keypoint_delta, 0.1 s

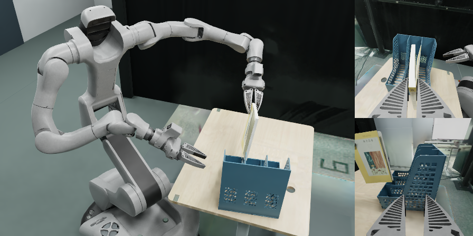R 105 945 1062, 87 47 -12, -14 0 -99, 49. L 344 841 1287, -11 58 -81, -99 -8 8, 21. Base. Camera 1136, 0 56 83, 100 0 0

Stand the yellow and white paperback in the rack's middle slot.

R500500500501500504499500495 L521488481522515508481508509 B500500500
